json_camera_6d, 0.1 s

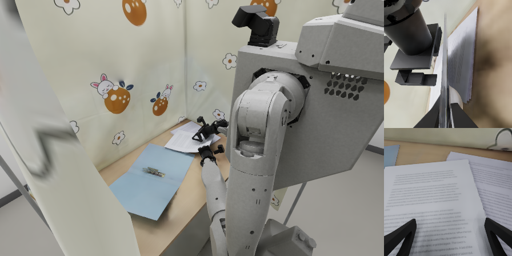R 32 44 1300, -73 26 63, 48 -47 74, 88. L 76 118 1188, -7 -37 93, 39 85 37, 8. Camera 830, 0 -83 -56
{"right": {"position": [0.032, 0.044, 1.300], "rotation": [-0.491, -0.845, -0.211, 0.480, -0.465, 0.743], "gripper": 0.088}, "left": {"position": [0.076, 0.118, 1.188], "rotation": [0.919, -0.386, -0.088, 0.390, 0.845, 0.366], "gripper": 0.008}}

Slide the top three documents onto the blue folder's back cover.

{"right": {"position": [0.028, 0.038, 1.297], "rotation": [-0.469, -0.854, -0.227, 0.480, -0.462, 0.746], "gripper": 0.090}, "left": {"position": [0.077, 0.120, 1.188], "rotation": [0.920, -0.383, -0.088, 0.388, 0.847, 0.364], "gripper": 0.000}}
